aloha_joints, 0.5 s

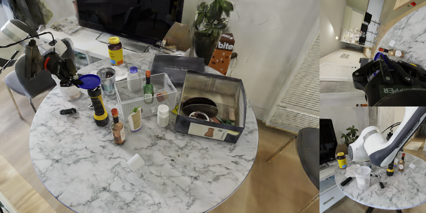R joints 57 41 -16 -100 -41 81 39, 464 148 234, 0 -97 -22, -30 21 -93, 9. Camera 133 -467 742, 58 41 -70, 60 -80 2
[0.987, 0.716, -0.286, -1.751, -0.719, 1.422, 0.683, 0.10]

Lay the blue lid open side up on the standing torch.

[0.954, 0.735, -0.270, -1.742, -0.721, 1.435, 0.588, 0.00]
